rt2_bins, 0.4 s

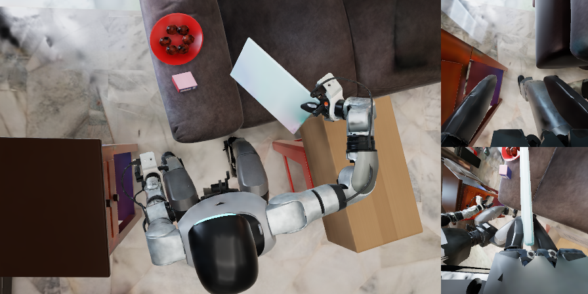R 227 -301 863, 33 52 -79, 34 -84 -41, 8. L 181 193 547, 53 6 -85, -4 -99 -9, 78. Camera 204 -1 1898, -3 -4 -100, -26 -97 5

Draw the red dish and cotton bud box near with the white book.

0 153 150 142 105 123 155 255 128 128 128 128 128 128 0
